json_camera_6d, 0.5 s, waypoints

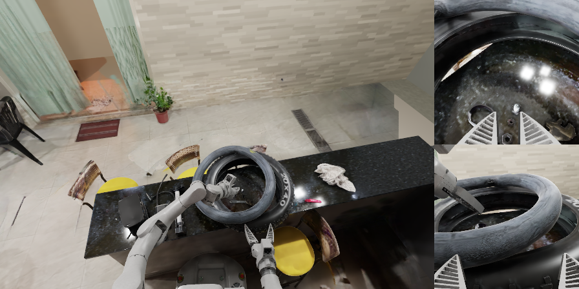R 212 426 1109, -1 -46 89, 100 -1 0, 119. L 113 261 1299, 43 8 90, 79 46 -42, 24. Camera 1269, -1 -67 -75
{"right": {"position": [0.212, 0.426, 1.109], "rotation": [-0.010, -0.887, -0.461, 1.000, -0.013, 0.003], "gripper": 0.119}, "left": {"position": [0.113, 0.261, 1.299], "rotation": [0.447, -0.885, -0.129, 0.786, 0.458, -0.416], "gripper": 0.024}}

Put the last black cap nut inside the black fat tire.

{"right": {"position": [0.212, 0.426, 1.109], "rotation": [-0.010, -0.887, -0.461, 1.000, -0.013, 0.003], "gripper": 0.119}, "left": {"position": [-0.023, 0.272, 1.214], "rotation": [0.361, -0.901, -0.239, 0.817, 0.429, -0.385], "gripper": 0.025}}
